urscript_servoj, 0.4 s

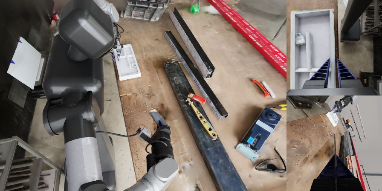R joints -17 -78 37 -105 25 -47 -80, 310 -135 95, 11 95 -31, 52 21 83, 4. L joints 3 125 -57 -105 -7 -43 60, 140 442 35, 1 -44 -90, -100 -5 1, 26. Camera 151 -557 871, 11 61 -79, 98 -18 0
servoj([-0.2891, -1.3563, 0.6429, -1.8304, 0.4359, -0.8224, -1.3903]) # right
rq_move(245) # right
servoj([0.0511, 2.1751, -0.9950, -1.8394, -0.1244, -0.7423, 1.0462]) # left
rq_move(192) # left

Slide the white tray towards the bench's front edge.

rq_move(255) # right
servoj([0.0265, 1.9066, -0.9862, -1.4230, -0.1135, -1.1695, 1.1122]) # left
rq_move(189) # left
